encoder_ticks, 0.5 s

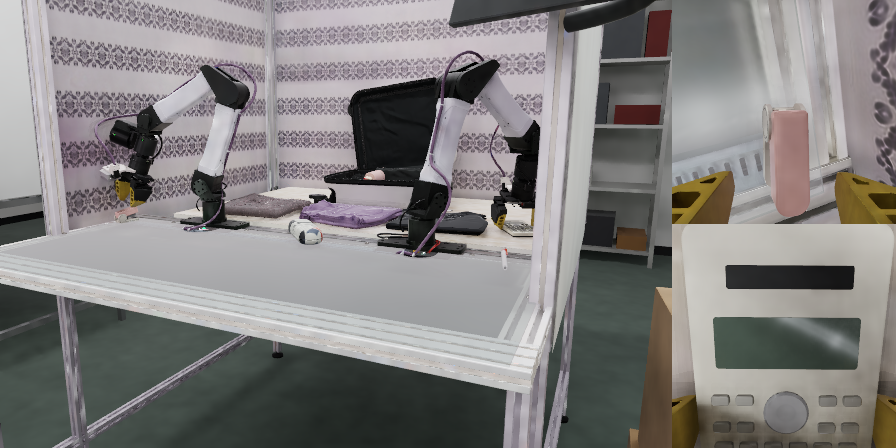R joints -38 104 62 -40 -15 -64, 293 -475 13, 24 12 -96, 46 -89 0, 80. L joints 107 70 40 -39 -5 -66, -81 546 67, -19 30 -93, 18 95 27, 49. Camera -1213 -687 312, 88 44 -20, 45 -89 0
1617,3237,2757,1591,1879,1319,80,3269,2847,2502,1599,1989,1302,49

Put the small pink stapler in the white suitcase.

1617,3237,2757,1590,1879,1319,74,3281,2903,2463,1696,1994,1320,48
